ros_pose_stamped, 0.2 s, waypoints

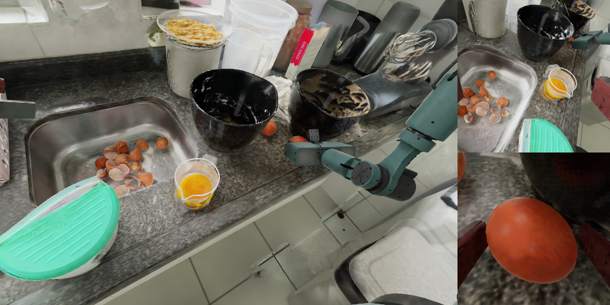R 576 -489 28, 72 -32 -61, -33 -94 11, 61. L 582 99 296, 30 -82 -49, -86 -46 23, 86. Base. Head -26 54. Camera 301 -23 493, 51 -38 -77, -41 -90 18
right_pose: {position: {x: 0.5755, y: -0.4888, z: 0.0278}, orientation: {x: 0.889, y: -0.125, z: 0.423, w: 0.122}}
right_gripper: {position: 0.0612}
left_pose: {position: {x: 0.5816, y: 0.0985, z: 0.2958}, orientation: {x: 0.767, y: -0.394, z: 0.372, w: 0.342}}
left_gripper: {position: 0.0860}
base: {forward: 0.0000, left: 0.0000, turn_left: 0.000}
head: {pan: -0.450, tilt: 0.950}

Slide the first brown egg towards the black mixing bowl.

right_pose: {position: {x: 0.5760, y: -0.4882, z: 0.0281}, orientation: {x: 0.889, y: -0.127, z: 0.423, w: 0.122}}
right_gripper: {position: 0.0499}
left_pose: {position: {x: 0.5817, y: 0.0984, z: 0.2956}, orientation: {x: 0.768, y: -0.394, z: 0.372, w: 0.342}}
head: {pan: -0.448, tilt: 0.949}
